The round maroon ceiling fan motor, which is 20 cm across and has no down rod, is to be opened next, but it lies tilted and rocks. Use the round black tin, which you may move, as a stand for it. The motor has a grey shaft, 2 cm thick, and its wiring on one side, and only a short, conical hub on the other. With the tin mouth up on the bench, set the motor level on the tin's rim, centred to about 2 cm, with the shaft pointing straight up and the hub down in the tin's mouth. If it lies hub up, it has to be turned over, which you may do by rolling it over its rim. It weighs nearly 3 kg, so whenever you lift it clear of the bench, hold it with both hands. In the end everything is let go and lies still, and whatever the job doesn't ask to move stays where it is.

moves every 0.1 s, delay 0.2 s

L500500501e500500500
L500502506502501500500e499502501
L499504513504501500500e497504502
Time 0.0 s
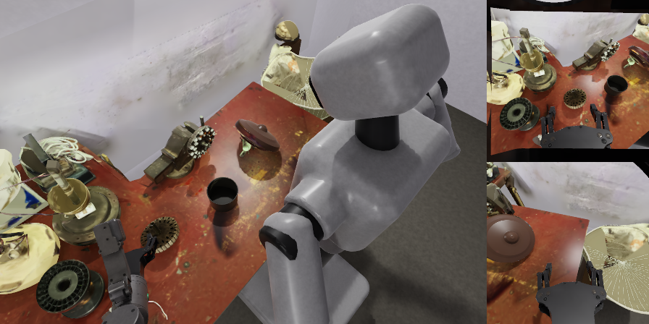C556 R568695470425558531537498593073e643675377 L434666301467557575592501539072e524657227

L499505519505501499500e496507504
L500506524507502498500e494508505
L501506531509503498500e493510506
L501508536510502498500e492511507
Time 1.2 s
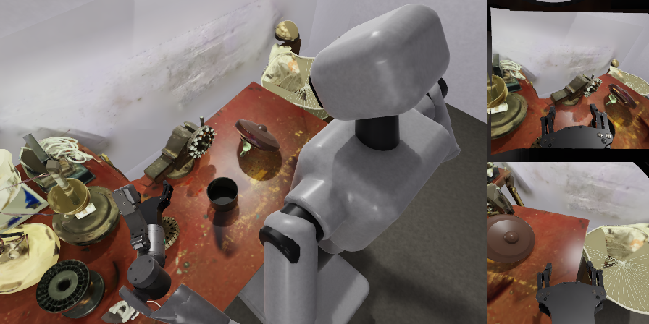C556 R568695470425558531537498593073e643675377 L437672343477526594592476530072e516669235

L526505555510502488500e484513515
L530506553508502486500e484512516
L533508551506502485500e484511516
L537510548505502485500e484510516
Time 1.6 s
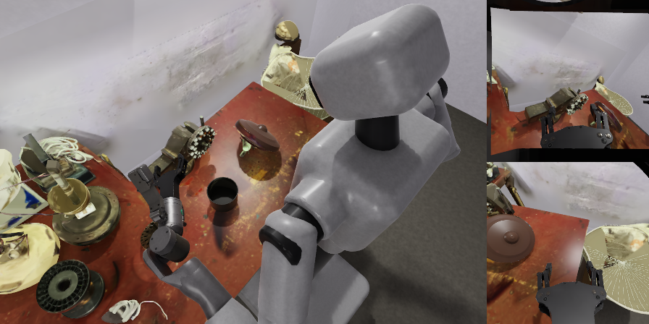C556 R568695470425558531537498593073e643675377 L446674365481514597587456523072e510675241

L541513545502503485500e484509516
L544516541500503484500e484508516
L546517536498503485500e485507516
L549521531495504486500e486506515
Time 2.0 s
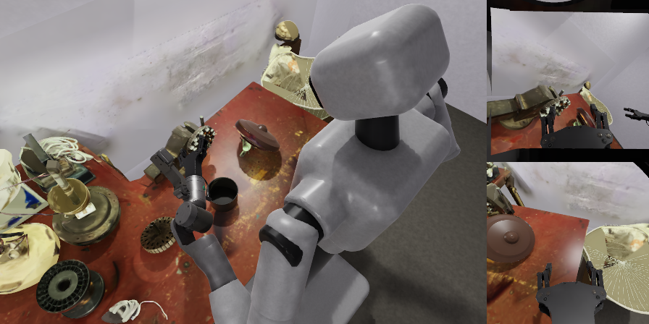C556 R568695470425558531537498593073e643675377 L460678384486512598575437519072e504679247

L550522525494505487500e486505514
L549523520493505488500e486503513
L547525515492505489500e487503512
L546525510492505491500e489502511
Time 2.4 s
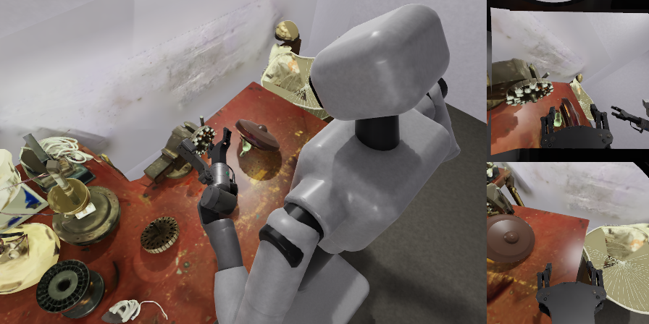C556 R568695470425558531537498593073e643675377 L479687396494521598561423520072e499681253

L542524505491504492500e490501510
L538522502491504493500e491501509
L532518500493504495500e492501507
L525515498494503497500e494500505
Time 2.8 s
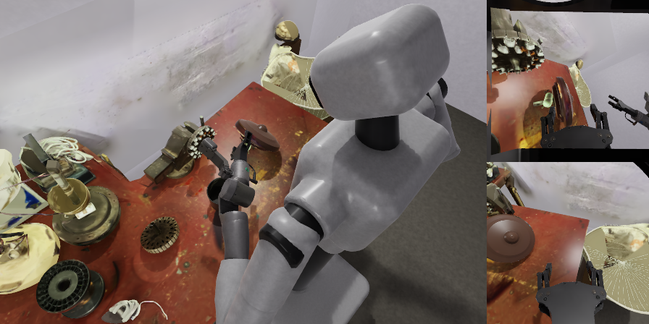C556 R568695470425558531537498593073e643675377 L497697400503533594551418527072e494682257

L517512498495502498500e495500504
L510507499497502498500e497500503
L503503499e498500501
L500502499
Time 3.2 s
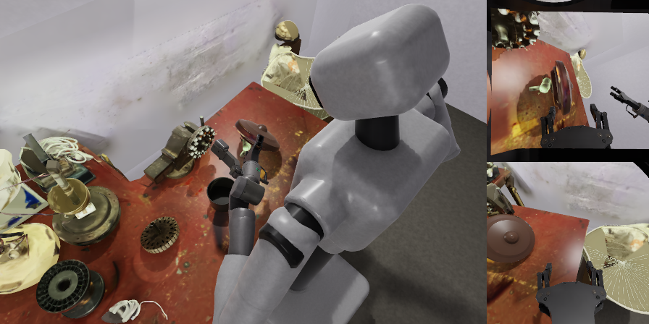C556 R568695470425558531537498593073e643675377 L506702400509539592548418531072e492682259

hold
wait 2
L501506503500499501500
L501511506
L503512508501499500500
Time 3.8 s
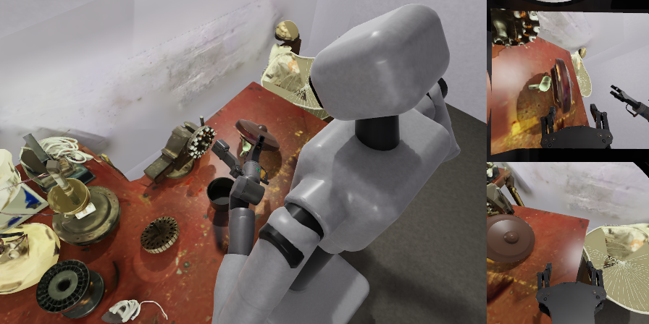C556 R568695470425558531537498593073e643675377 L507703400509540591548418531072e492682260

L503511509
L504512508501499500500
L503510508
L503509509501499500500
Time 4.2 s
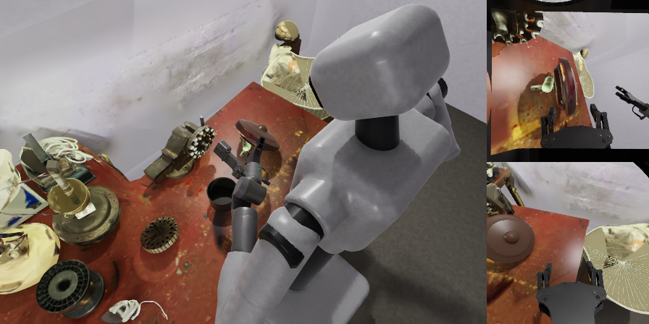C556 R568695470425558531537498593073e643675377 L507708402507540591549419532072e494684262

L502508511
L503508512
L502507512501499500500
L502506511
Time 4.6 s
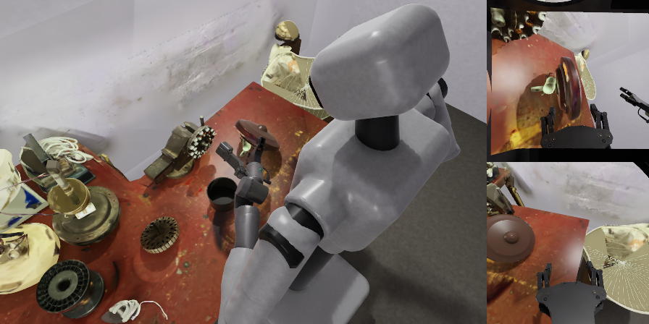C556 R568695470425558531537498593073e643675377 L508712406506540592549419532072e495686265

L503506509
L502504507
L501502508
L501501509
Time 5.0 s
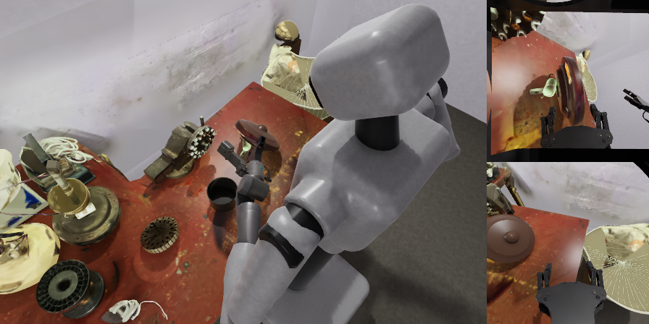C556 R568695470425558531537498593073e643675377 L508715409505539592549419532072e497687269

L502501508
L502502507
L502501507
L502500507
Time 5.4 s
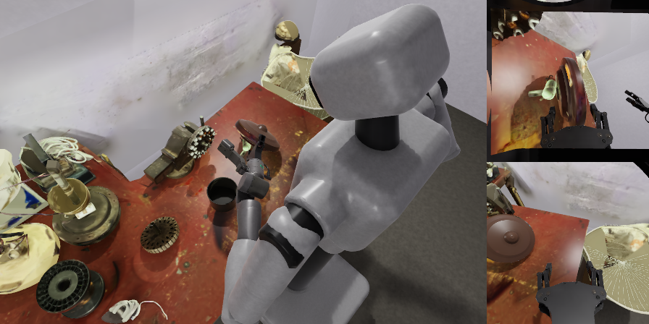C556 R568695470425558531537498593073e643675377 L508717412505539592549419532072e497688271

L502500506
L502501505
L502501505
L502500504
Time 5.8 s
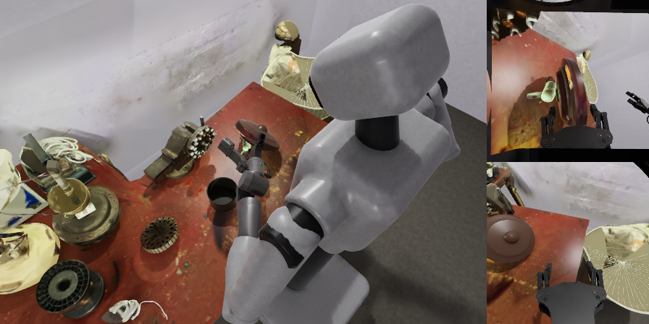C556 R568695470425558531537498593073e643675377 L508718414505539592549419532072e497689273

L501499504
L502499504
L502500504
L502500504
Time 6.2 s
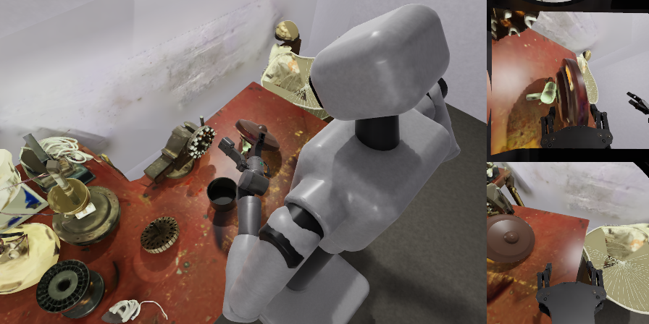C556 R568695470425558531537498593073e643675377 L508718415504539592549419532072e498689274

L502500504
L502500504
L502500504
L502499504
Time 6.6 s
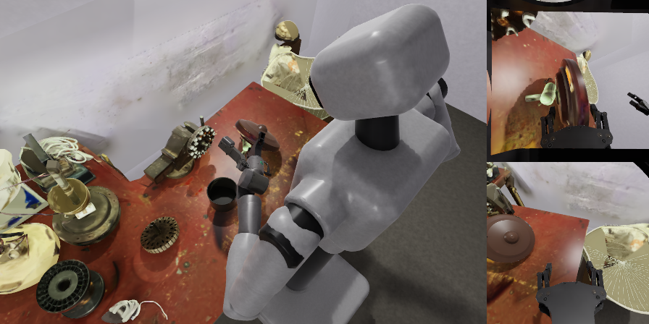C556 R568695470425558531537498593073e643675377 L508719416505539592549419532072e498690276

L502499504
L502500504
L502500503
L502499502
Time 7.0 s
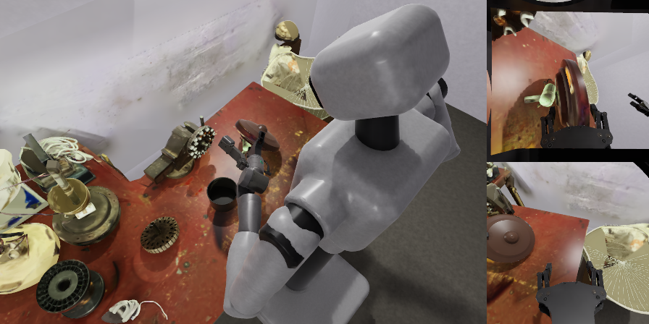C556 R568695470425558531537498593073e643675377 L508719418505539592549419532072e498690277

L502498501
L502498501
L502499501
hold
hold
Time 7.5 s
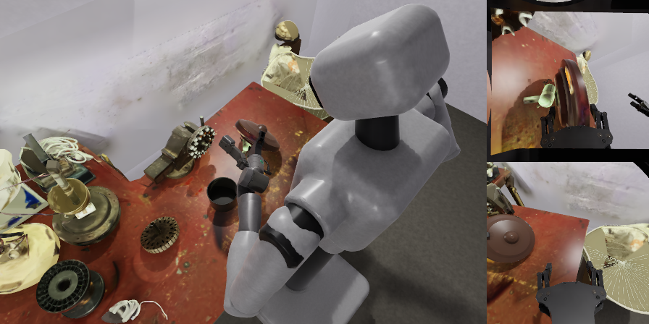C556 R568695470425558531537498593073e643675377 L509719418505539592549419532072e498690277

hold
hold
L500500500500499501460
L500500500500499501460
L500501499500500500460
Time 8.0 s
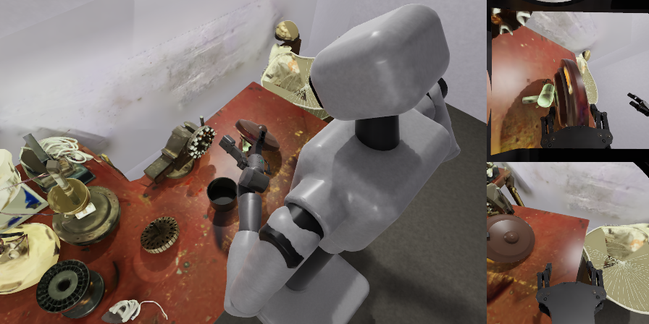C556 R568695470425558531537498593073e643675377 L509719418505539592549419532066e498690277

L500501499500500500460
L500500499500500500460
L501497503498505505490
L502493508497510509490
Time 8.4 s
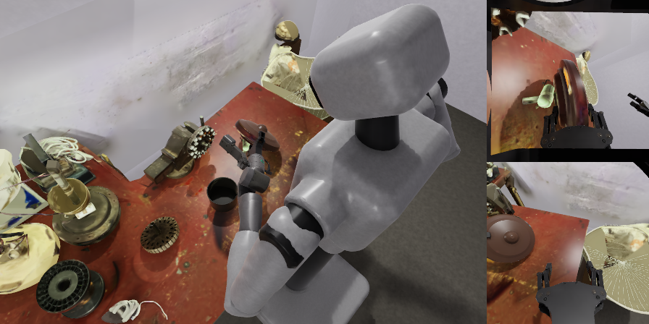C556 R568695470425558531537498593073e643675377 L509719418504538592549419532060e498690278

L501492508498508508490
Re510492501 L502488509499509509490
R500500499e511490501 L503486511499513511490
R501503498 L504484514500515513490
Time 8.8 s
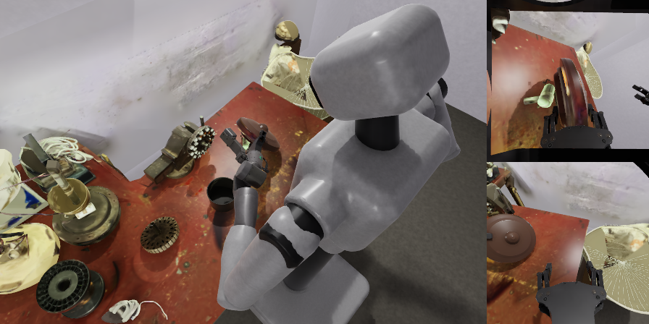C556 R568694470425558531537498593073e643675377 L510718420510544589559425530060e493689281

R499501499499500500500 L504484514501514513490
R499500499 L505485513501515512490
R500500499498500501500 L506485512501515512490
R501501498e509492501 L507486512502515512490
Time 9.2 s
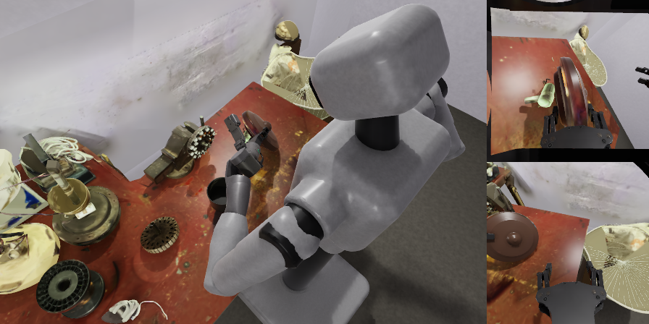C556 R568695470425559531537498593073e645673377 L512716423520550584576438519060e485686289

R501502498e509492501 L508486511503516511490
R501504496498500499500 L508487510503516511490
R500503496497500500500 L509487509502516511490
R501503495496500501500 L510488508503516510490
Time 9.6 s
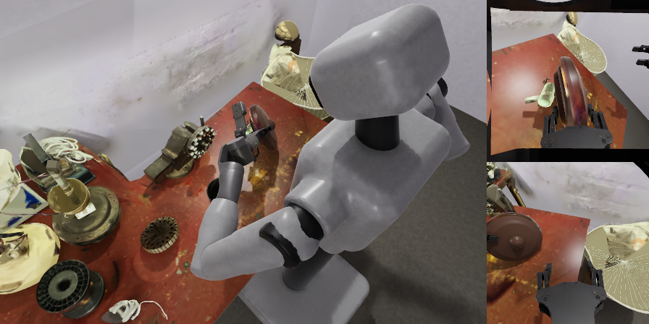C556 R568695469425559530537500593073e647671377 L514714426529554579588452501060e478681297

R501505494495500501500 L511488508503516510490
R502505494494500501500 L512489506503516510490
R502505493494500501500e508492502 L513489505504516510490
R502506492493500501500e509491501 L513490504504517510490
